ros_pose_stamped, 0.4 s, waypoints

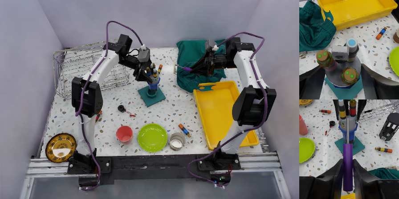R 366 -181 263, 12 97 -21, 99 -13 -1, 17. L 385 -2 204, -24 -92 -31, -97 26 -4, 60. Camera -178 23 961, 49 -1 -87, -3 -100 0
right_pose: {position: {x: 0.3661, y: -0.1807, z: 0.2631}, orientation: {x: -0.587, y: -0.513, z: -0.468, w: 0.416}}
right_gripper: {position: 0.0169}
left_pose: {position: {x: 0.3846, y: -0.0025, z: 0.2038}, orientation: {x: 0.485, y: -0.649, z: 0.368, w: 0.456}}
left_gripper: {position: 0.0598}

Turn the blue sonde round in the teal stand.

right_pose: {position: {x: 0.3656, y: -0.1803, z: 0.2634}, orientation: {x: -0.586, y: -0.517, z: -0.464, w: 0.418}}
right_gripper: {position: 0.0000}
left_pose: {position: {x: 0.3868, y: -0.0028, z: 0.1966}, orientation: {x: 0.486, y: -0.651, z: 0.366, w: 0.454}}
left_gripper: {position: 0.0193}
